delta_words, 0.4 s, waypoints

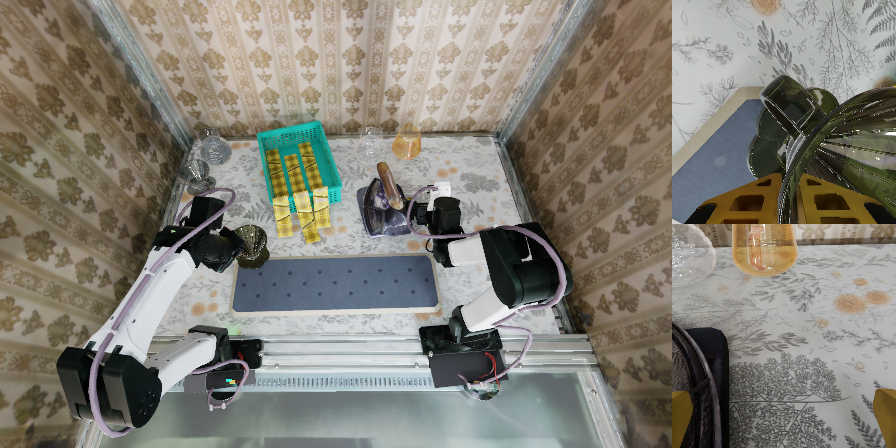R 257 782 526, 1 41 91, 100 -1 -1, 93. L -281 732 340, 4 94 35, 64 -29 71, 5. Camera 852, -2 87 50, 100 3 0

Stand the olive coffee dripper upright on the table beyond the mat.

R right 0 L left 31 up 13 away 59 tipaway 5 ccw 2 tipright 1 close 5
